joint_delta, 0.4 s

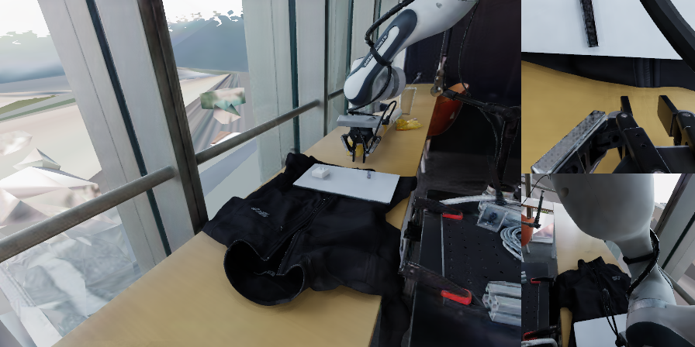R joints -26 43 -5 -98 6 141 51, 573 -339 43, -1 1 -100, 100 8 -1, 31. Camera 338 575 418, 55 -72 -41, -81 -57 -9

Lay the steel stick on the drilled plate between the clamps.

R540350503277486582477506
